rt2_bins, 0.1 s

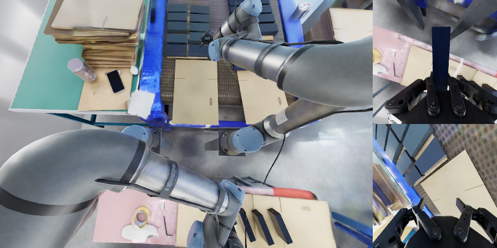R 521 -79 288, 10 46 -88, -54 -72 -44, 87. L -364 -139 232, 1 0 -100, 34 -94 0, 35. Camera -57 19 911, 22 1 -98, 3 -100 0

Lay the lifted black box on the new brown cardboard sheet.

0 116 115 135 135 121 147 0 146 141 133 128 128 128 255
